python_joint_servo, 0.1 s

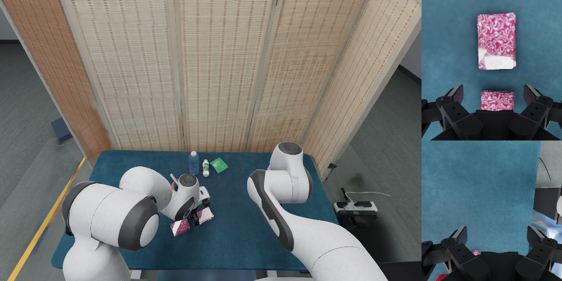R joints -1 -41 1 -154 -1 113 45, 328 -253 303, 0 -3 -100, -100 -1 0, 85. L joints -2 7 -20 -153 10 161 -12, 389 77 58, 3 0 -100, -90 -44 -3, 85. Camera -113 8 1100, 71 -2 -71, -1 -100 2
right.servo_j([-0.015, -0.723, 0.020, -2.683, -0.014, 1.965, 0.777])
right.gripper.move(0.085)
left.servo_j([-0.041, 0.121, -0.348, -2.665, 0.172, 2.801, -0.216])
left.gripper.move(0.085)

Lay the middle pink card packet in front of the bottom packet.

left.servo_j([-0.095, 0.217, -0.344, -2.550, 0.191, 2.746, -0.295])
